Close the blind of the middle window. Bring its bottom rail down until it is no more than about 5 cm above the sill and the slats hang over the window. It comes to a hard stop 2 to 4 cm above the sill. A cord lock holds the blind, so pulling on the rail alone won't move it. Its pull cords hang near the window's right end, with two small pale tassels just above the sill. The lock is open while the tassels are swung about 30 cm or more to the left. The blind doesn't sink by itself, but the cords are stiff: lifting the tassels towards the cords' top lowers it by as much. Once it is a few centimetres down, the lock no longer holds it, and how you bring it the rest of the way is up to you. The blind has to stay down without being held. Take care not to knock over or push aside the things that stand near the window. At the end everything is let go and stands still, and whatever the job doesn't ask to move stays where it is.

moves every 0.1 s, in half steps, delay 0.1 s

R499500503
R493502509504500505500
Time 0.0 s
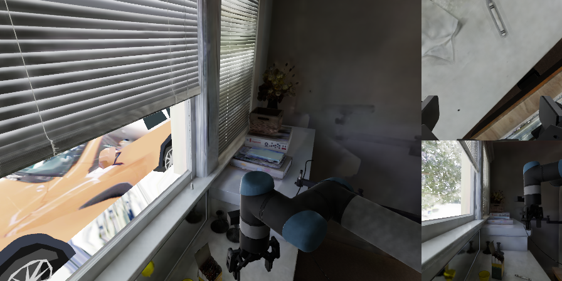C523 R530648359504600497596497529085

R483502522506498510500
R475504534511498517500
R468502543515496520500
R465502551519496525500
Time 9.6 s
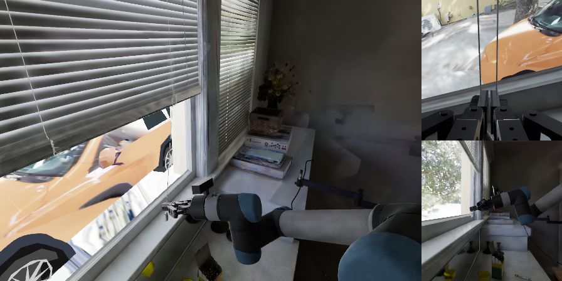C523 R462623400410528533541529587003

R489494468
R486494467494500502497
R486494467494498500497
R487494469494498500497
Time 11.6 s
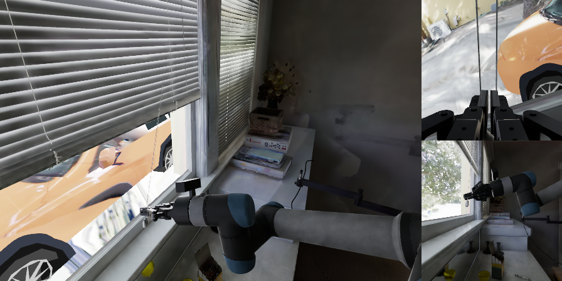C523 R453609380409528530539542582003

R503458501
R503458503
R504460505
R505460507499500503497
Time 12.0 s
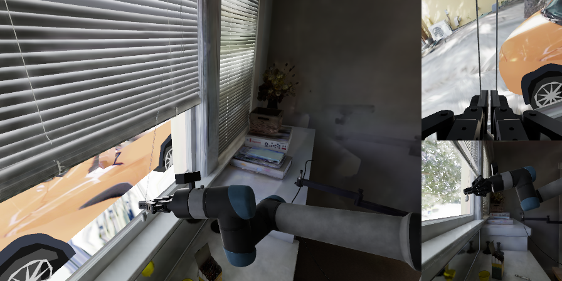C523 R453603380408528529539543582003

R508460508
R506460508
R508460510
R507460512
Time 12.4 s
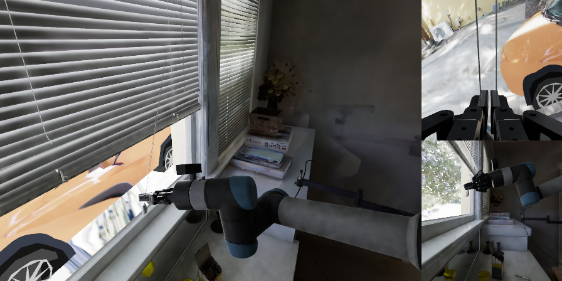C523 R454598381408528529538544581003

R510460513
R510462513
R510468513
R509470511
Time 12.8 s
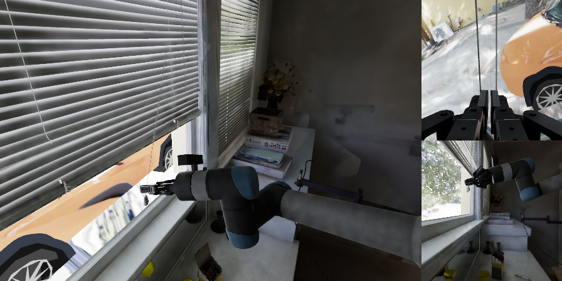C523 R455593384408528529538544581003

R506478508
R503484503
R503490501
R503492501
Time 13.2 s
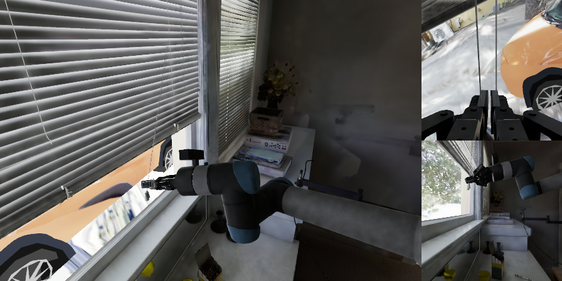C523 R455590385408528529538544581003

R503492501
R502492499
R502494499
hold
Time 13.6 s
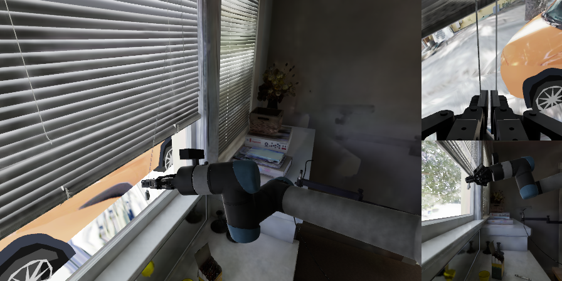C523 R455590385408527529538544581003

hold
R506492508501500497497
R509484518
R512478523
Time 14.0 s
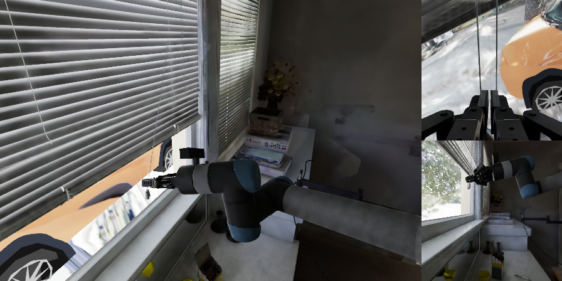C523 R456589386408528529539543582003

R512480523502500499497
R512480523
R512482523504500498497
R510480524
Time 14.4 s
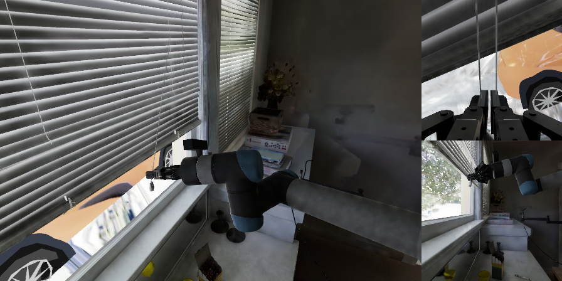C523 R458585390409528529539542582003

R510482524504500498497
R513482525
R513484525503498497497
R513482525
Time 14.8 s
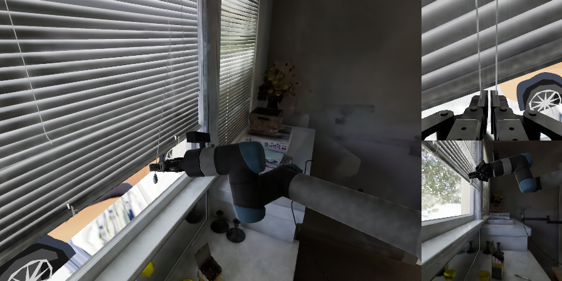C523 R460582394409528530539540583003

R511482526504500498497
R513482525504500498497
R511484526
R511484526503500497497
